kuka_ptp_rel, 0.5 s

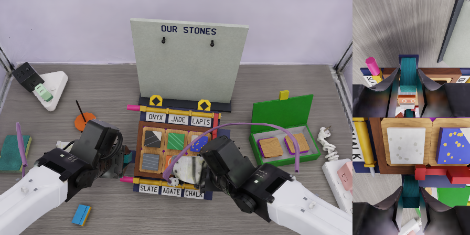R joints 41 84 58 -28 11 -51, 308 -114 134, 55 24 -80, 83 -10 55, 22. L joints -28 86 58 -31 -13 -108, 340 128 129, 55 -5 -84, 83 -10 55, 22. Camera -11 2 861, 54 -1 -84, -1 -100 1

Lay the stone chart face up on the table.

R: PTP_REL {A1 1.15, A2 3.10, A3 2.38, A4 -10.47, A5 -10.91, A6 6.19}
R: GRIP(0.0)
L: PTP_REL {A1 0.61, A2 3.77, A3 2.52, A4 -14.62, A5 6.63, A6 -0.58}
L: GRIP(0.0)
